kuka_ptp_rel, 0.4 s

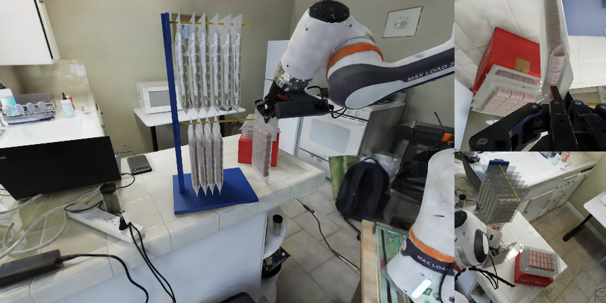R joints 5 -29 8 -137 -37 126 74, 494 5 267, 45 -45 -77, 71 71 0, 5. Camera 264 652 466, 46 -78 -42, -86 -51 0

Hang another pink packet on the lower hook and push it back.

PTP_REL {A1 0.40, A2 0.22, A3 -0.31, A4 0.16, A5 -0.18, A6 -0.12, A7 0.18}
GRIP(0.1)
